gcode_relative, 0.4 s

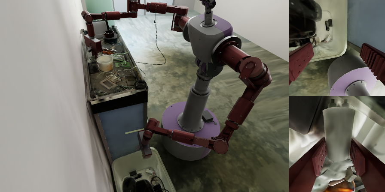R 752 -434 26, 5 -2 -100, 47 -88 4, 31. L 570 260 -353, 4 -24 -97, -1 -97 24, 73. Base. Camera 728 801 697, -22 -69 -69, -95 30 0

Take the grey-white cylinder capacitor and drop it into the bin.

T1 G91 G1 X-4.5 Y-1.2 Z76.2 A-0.1 B0.1 C-0.5 S0.0
T2 G91 G1 X1.0 Y26.7 Z88.9 A0.0 B0.0 C0.0 S71.2
